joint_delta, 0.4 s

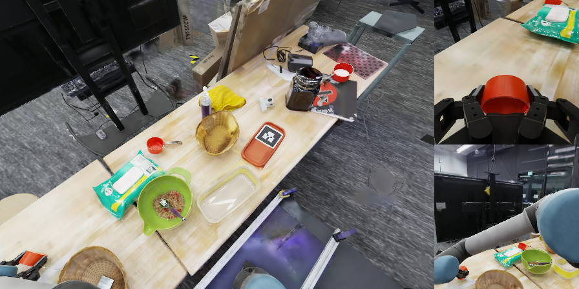R joints -149 -45 73 -105 -144 106, 638 313 48, 30 -76 -58, -93 -37 1, 57. Camera 146 2 771, 29 -42 -86, -83 -56 0

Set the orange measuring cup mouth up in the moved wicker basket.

R481395515526596444460
